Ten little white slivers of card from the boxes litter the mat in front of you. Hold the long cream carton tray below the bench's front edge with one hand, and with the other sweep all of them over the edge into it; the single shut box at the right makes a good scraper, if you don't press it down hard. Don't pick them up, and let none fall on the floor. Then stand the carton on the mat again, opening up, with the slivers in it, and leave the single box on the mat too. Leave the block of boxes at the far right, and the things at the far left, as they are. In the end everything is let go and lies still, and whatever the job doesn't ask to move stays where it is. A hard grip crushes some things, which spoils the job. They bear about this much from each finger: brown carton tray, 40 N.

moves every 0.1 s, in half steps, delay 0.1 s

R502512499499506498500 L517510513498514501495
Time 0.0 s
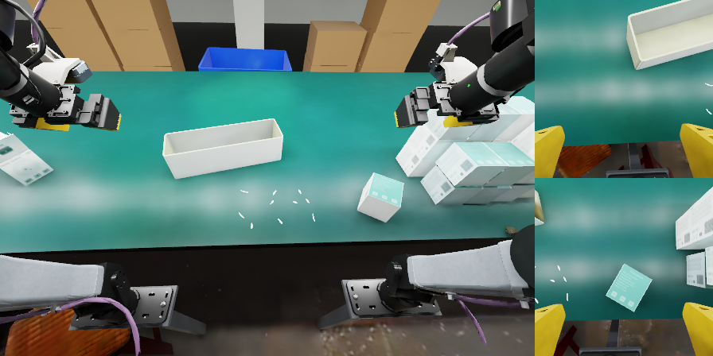C550 R585563343499588548600499504093 L409565337500589545600499501093

R502526499499512494500 L531520526496530505495
R504538500498520492500 L545530539494542506491
R507534501503524489500 L549536546492550507494
R513526502508528486500 L550536548494552506491
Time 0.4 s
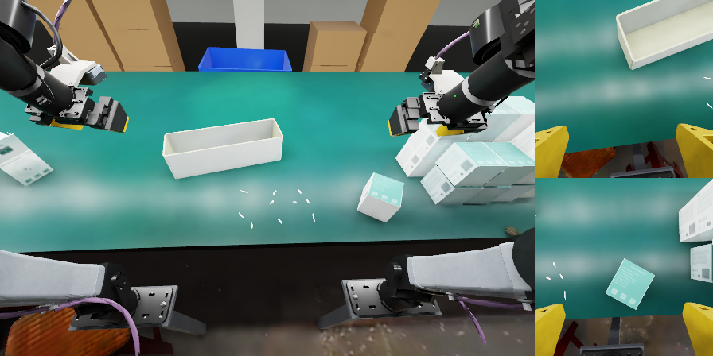C550 R584569342502590543600498500093 L413567341504590543599501489085

R515524503510530485500 L554534547493554504494
R515524503510532485500 L558530545495556503491
R516526505507534484500 L561526546497556502494
R518526504507534484500 L560518549500556500492
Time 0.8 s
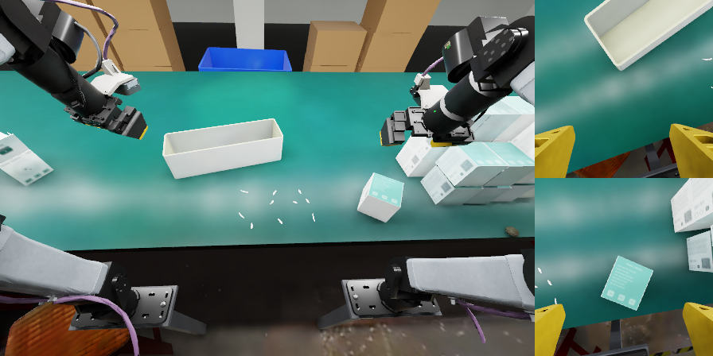C550 R584576342512591541599492490093 L420575347509594534594503465074

R518526504509534483500 L561512551502556499494
R520528503509534483500 L563514550499558498491
R518528504510532485500 L563518547499558498494
R520530503510534485500 L563520542497558499492
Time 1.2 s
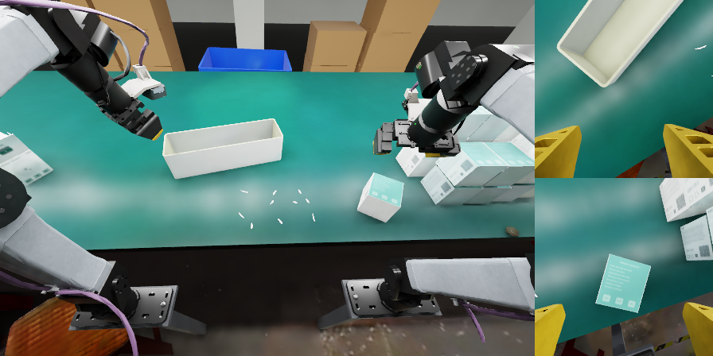C550 R585584342522590537596485478093 L427579355514595528582505443064

R518534504509534483500 L563522538495558498494
R517542502509532483500 L563520538495558498491
R518550504507532484500 L563524534490558499494
R518556504507528484500 L562532525488558500492
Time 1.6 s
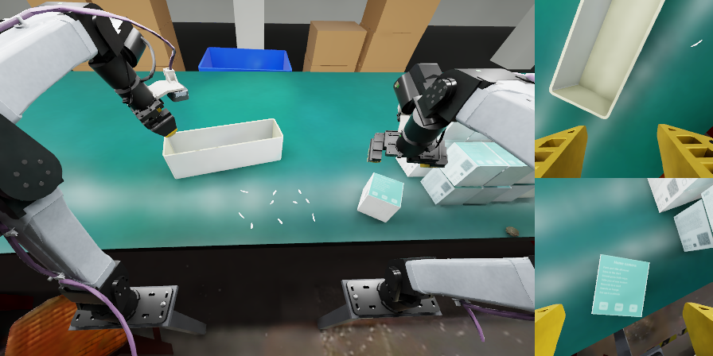C550 R586592341532589533592480466093 L434583364518595524564507424053

R517556506507526487500 L564538519486558499494
R514548508507520489500 L556550510483552498492
R512536509508516491500 L548554503485544497494
R510524510507512492500 L539552496485536497500
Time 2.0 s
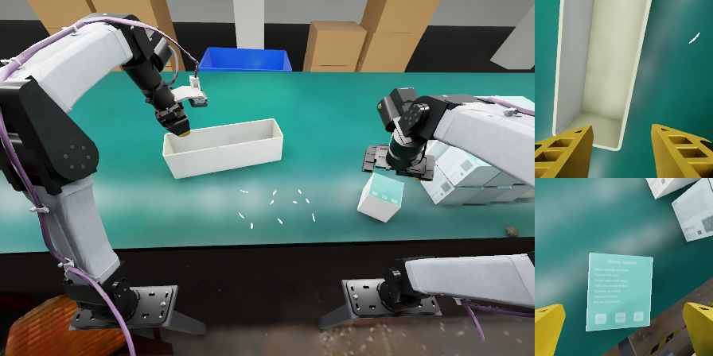C550 R587601341538588530588477458093 L442590371520597516543506410043

R509516508505508493500 L534540495488528495500
R508514507505506493500 L528538493490522494500
R508514502502506492500 L524534493492516493500
R509512500502506492500 L521534493492512493500
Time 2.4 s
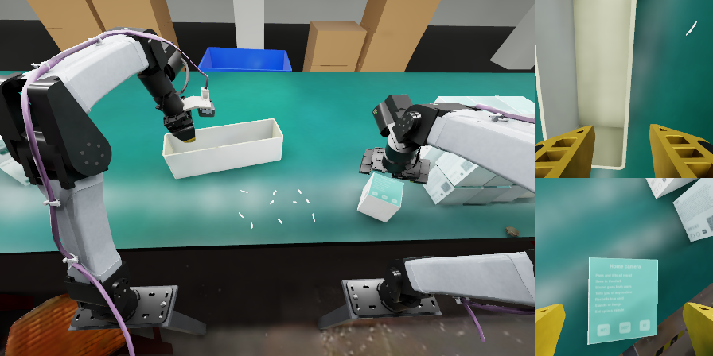C550 R587604342539587531586477455093 L444596372519598510533504406042

R509510500501504493500 L520534491492510493500
R509510500501504493500 L520534491492508493500
R509510500501504493500 L520534491492508493500
R508510498501504493500 L520532491492508493500
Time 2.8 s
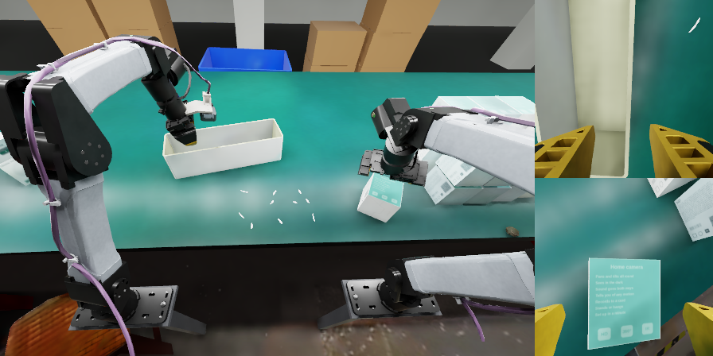C550 R587606342540586531586477455093 L445600372519598510531504405042

R508510498499504494500 L520526491493508492500
R508506498499504494500 L517522490493506492500
R508504498499504494500 L516516488492506493500
R508502498501504493500 L516510488492506493500
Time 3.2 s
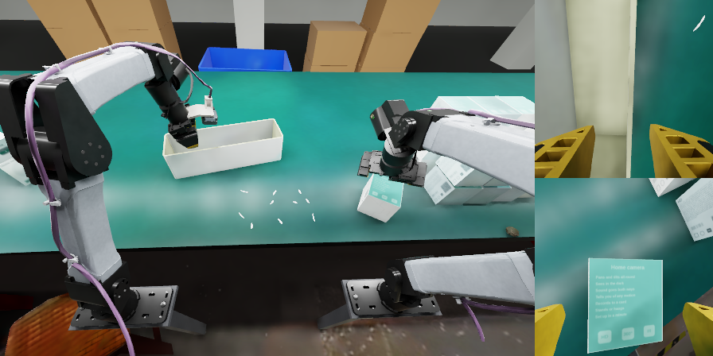C550 R587607342540586531586477455093 L445602372519598510530504405042

R508502498501504493500 L518508487492506493500
R510502497501504493500 L516508488493506492500
R507502496500504496500 L515508489492504493500
R505502497 L510508490493504495500
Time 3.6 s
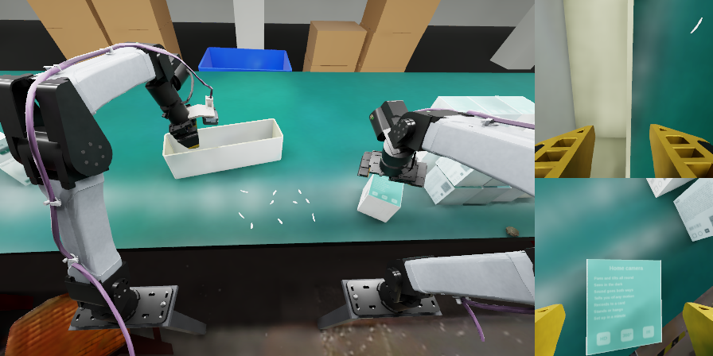C550 R587607342541586531585476454093 L446602372521597509529503404042

L506508490494502497500
L502502492
L500498491
L498498492
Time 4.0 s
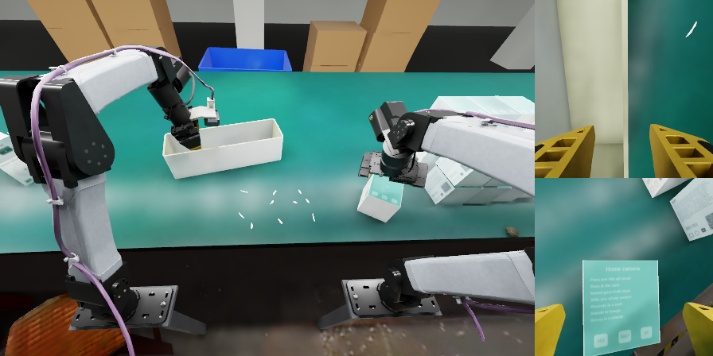C550 R588607342543585531584475453093 L447604372523597507527500404042

L497498495
hold
hold
hold
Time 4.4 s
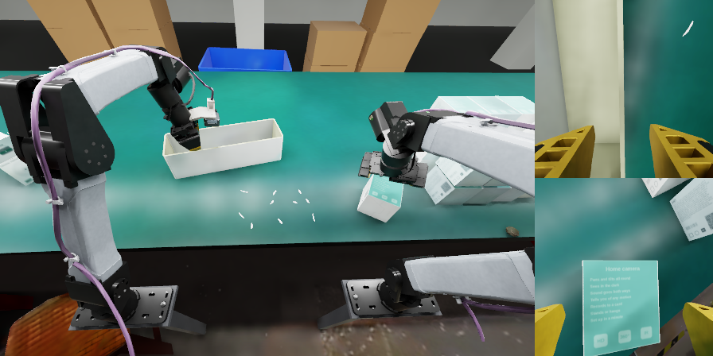C550 R588607342543585531584475453093 L447604371523597506527499404042

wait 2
R497516499 L498506501
R496532500 L498514501
R497540502 L497524499
R497536506 L498528504503502501500
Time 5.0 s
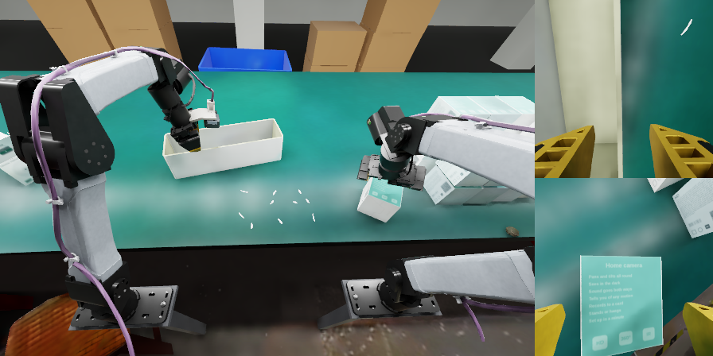C550 R588610341543586529585474454093 L447605370523597504527497404042

R507522508 L500526512507502501493
R514512504507500501500 L499522519511502499493
R519508501505500502500 L499524519511500499492
R521504500506498503500 L499524519511500499495
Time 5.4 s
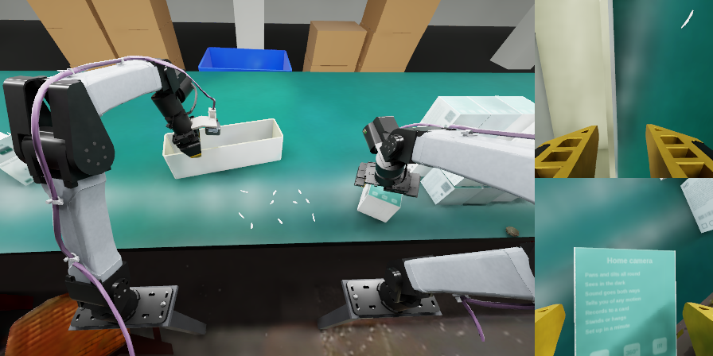C550 R588616340543586528584473454093 L447610369522597501527495404034

R515508503511496512500 L499524519511500499493
R507514505515496519500 L499524519511500499495
R503518505517496522500 L499520519511500499494
R498520505516494523500 L499516519511498499500
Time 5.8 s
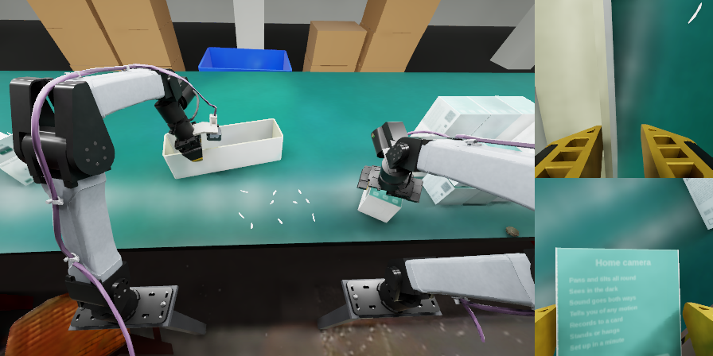C550 R591619340539587531585479451093 L447615368522597501526495404026

R497516506515494522500 L501512518511498499500
R495508507513492518500 L500510516511498499500
R494504510512492516500 L500506516511498499500
R494504510513492515500 L500504516509498500500
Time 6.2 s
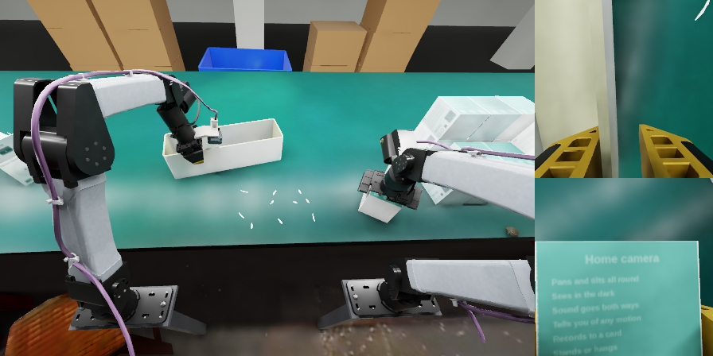C550 R591624339531588535586489450093 L447618369523597501526495404024

R494504510513494515500 L500502516509498500500
R493502511513494515500 L500504516509498500500
R493496513511494512500 L499504514509498500500
R494490515511492507500 L499502514509498500500
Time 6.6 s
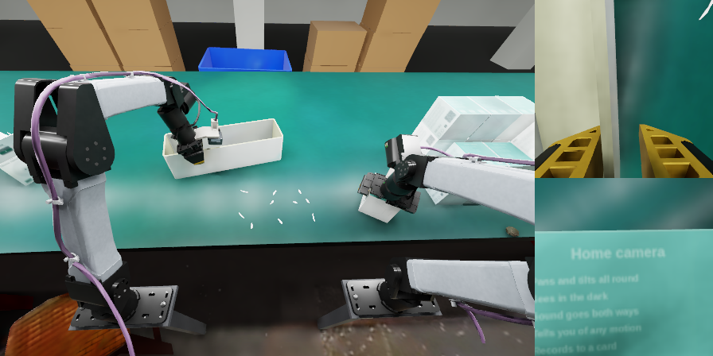C550 R591626339526589536586495449093 L447619369523597502526496404024

R494486515510492506500 L499498514509498500500
R496486514510494506500 L499496514509498500500
R496486514509494504500 L498496513507498501500
R496486514509494504500 L498496513507498501500
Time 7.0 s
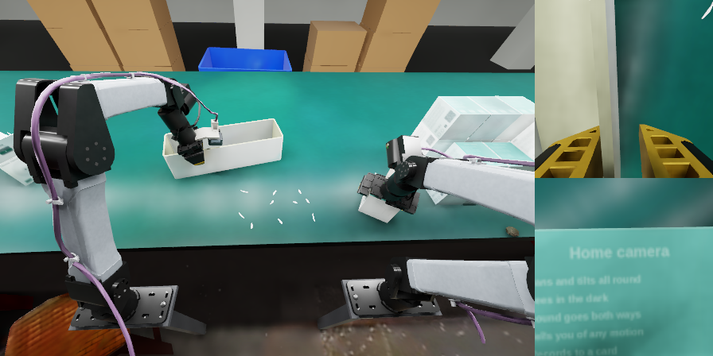C550 R591627339525589537587497450093 L447620369523597503526497404024

R495486512508494502500 L499496510506498499500
R498490508506496503500 L498496508
R498494505 L498494505
L500492504
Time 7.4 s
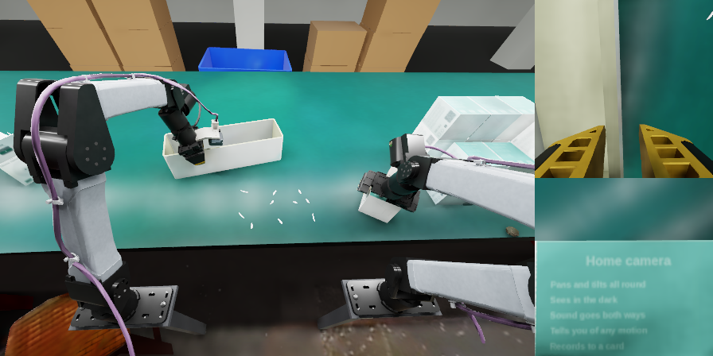C550 R590625340523588541588500452093 L447620370523597504526498404024

L499492503
L498492501
L500492500
L500492500
L500494500
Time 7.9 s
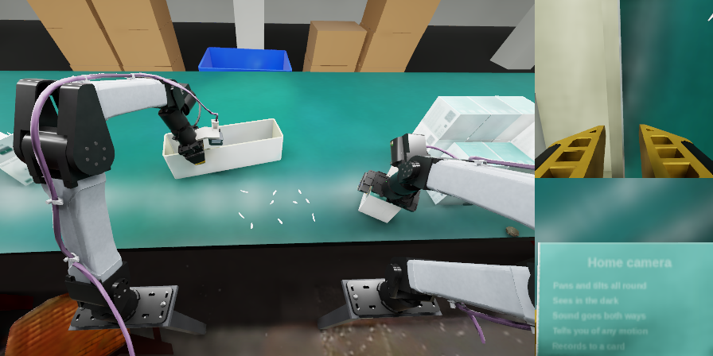C550 R590625340522588542588501452093 L447620371523597505526499403024

L500496500
hold
hold
hold
R500500500499500498460 L500500500500500500482
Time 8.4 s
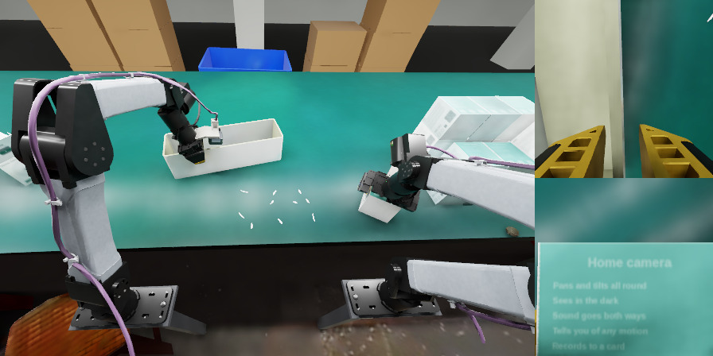C550 R590625340522588542588501452093 L447619371523597506526499403024

R500500500500500500460 L500500500500500500482
R500500500500500500460 L500500500500500500493
R500500500500500500460
R500500500500500500460
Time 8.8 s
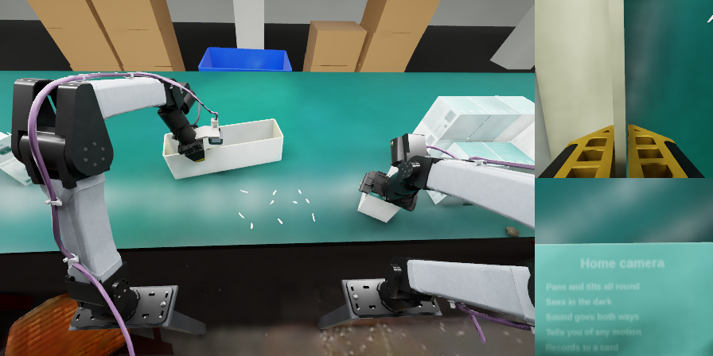C550 R590625340522588542588501452085 L447619371523597506526500404005

hold
R500482500 L500476500498500501506
R500464500 L500450500
R500448500 L500428500
R501432502 L499418503
R501440506 L498444497
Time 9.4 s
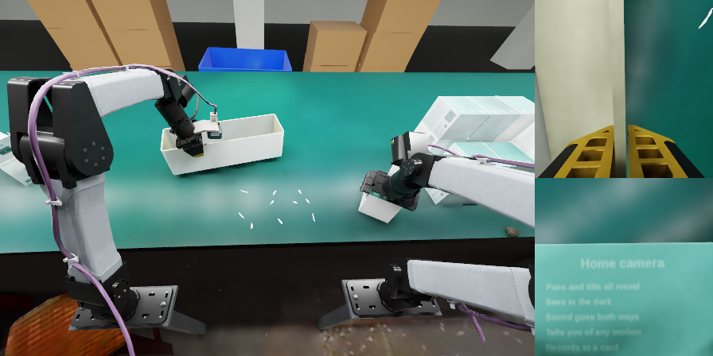C550 R590623340522589540588500452085 L447613372523597507526500404005

R500456504 L497472490
R500476500 L498492488
R500480500 L498496492
R500478504 L499494498
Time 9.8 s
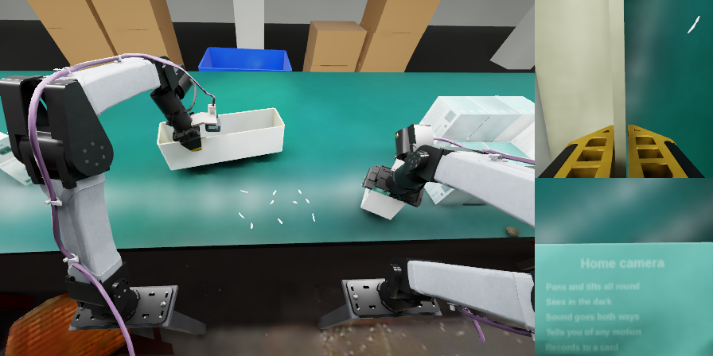C550 R590619340522589540588500452085 L447608371523597506526499404005

R501476506 L498494501
R500476509 L499494503
R500482509 L500496504
R501490506
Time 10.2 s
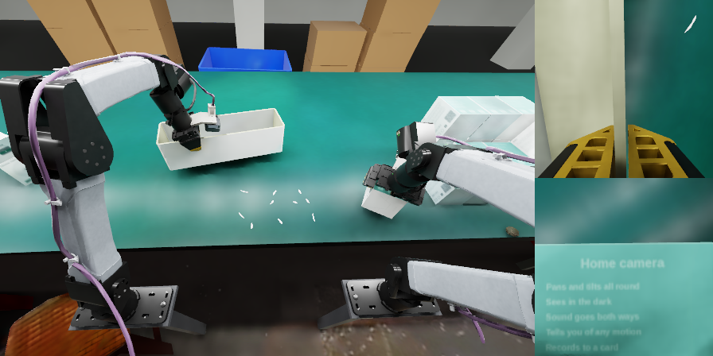C550 R590617340522589541588500452085 L447607371523597505526499404005

hold
hold
hold
hold
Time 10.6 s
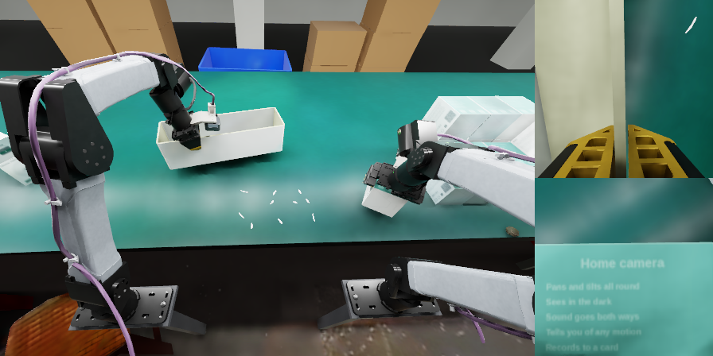C550 R590616340522588541588501452085 L447607371523597506527499404005

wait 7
L516502475500496500500
L531502450500492500500
L532502447500492500500
L541486442506492499500
L545478445512488498500
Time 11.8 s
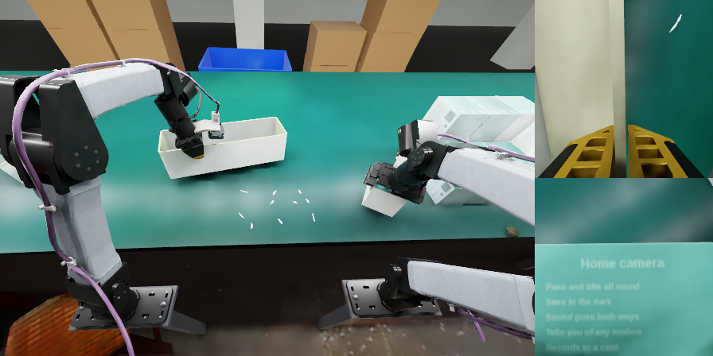C550 R590616340522588541588501452085 L451610363521598501529494405005

L546482435512484498500
L537484452511486499500
L539488455510486497500
L539492455511482499500
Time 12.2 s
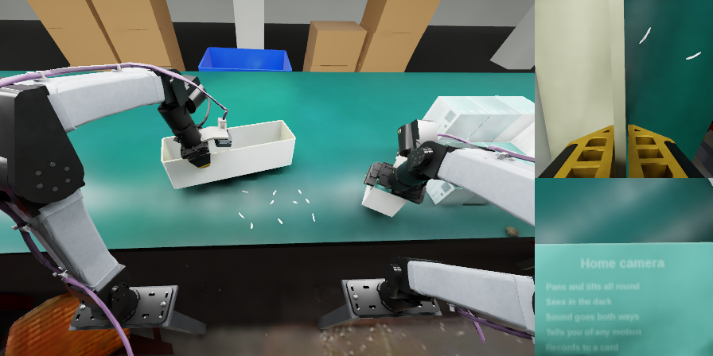C550 R590616340522588541588501452085 L458608353521598503533495406005

L543494439509482500500
L539490451510486497500
L538488453511484496500
L537492452511482496500
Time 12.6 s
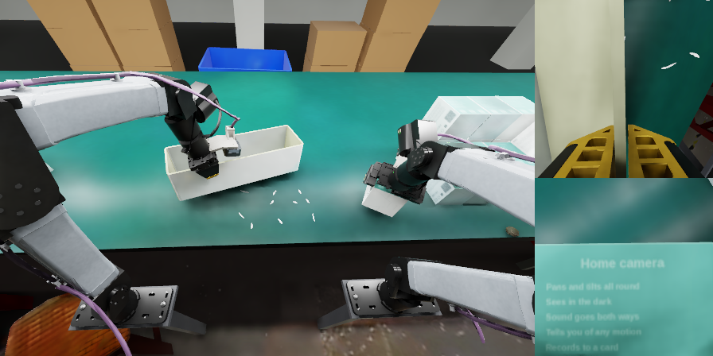C550 R590616340522588541588501452085 L464607343520598504538496408005

L540496441511480499500
L536494454510484497500
L533494454510484497500
L532496452510482497500
